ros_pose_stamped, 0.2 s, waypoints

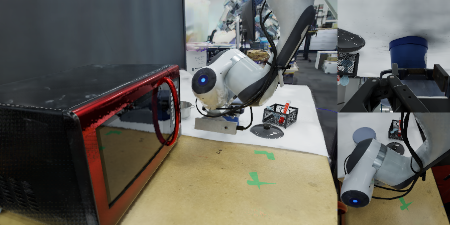R 676 -185 74, 18 -80 -58, 97 23 0, 55. Camera 316 577 394, 61 -71 -35, -77 -64 -4
pose: {position: {x: 0.6758, y: -0.1853, z: 0.0737}, orientation: {x: 0.552, y: 0.695, z: -0.286, w: 0.360}}
gripper: {position: 0.0546}

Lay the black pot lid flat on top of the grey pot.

pose: {position: {x: 0.6688, y: -0.1721, z: 0.0879}, orientation: {x: 0.555, y: 0.699, z: -0.280, w: 0.353}}
gripper: {position: 0.0547}
